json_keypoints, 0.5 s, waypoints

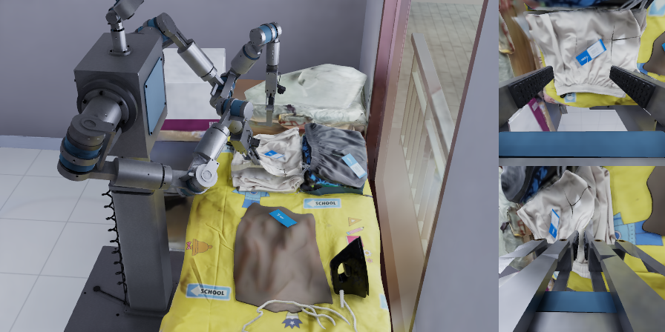R 378 233 113, 26 45 -85, -14 -86 -50, 9. L 410 403 186, -2 -1 -100, 2 -100 1, 93. Camera 548 -1557 1318, -9 82 -56, 99 11 0
{"right": {"points": [346.7, 178.3, 215.5, 380.0, 245.0, 120.3, 376.0, 220.6, 106.1]}, "left": {"points": [412.0, 404.5, 306.4, 411.1, 346.7, 187.1, 408.7, 459.3, 185.7]}}

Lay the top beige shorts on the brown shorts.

{"right": {"points": [357.3, 127.0, 293.2, 401.0, 198.2, 206.5, 398.4, 182.4, 194.5]}, "left": {"points": [411.7, 404.8, 306.3, 410.9, 346.8, 187.1, 408.7, 459.4, 185.6]}}
